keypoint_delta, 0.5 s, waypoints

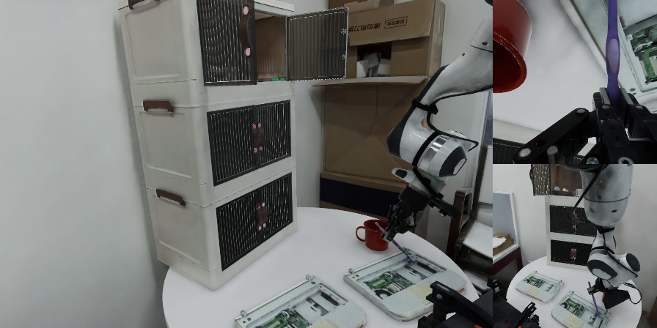R 394 468 804, -52 86 2, -6 -1 -100, 13. Camera 580, -2 26 97, 100 6 0

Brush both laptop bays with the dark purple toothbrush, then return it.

R521500488495499484497498508
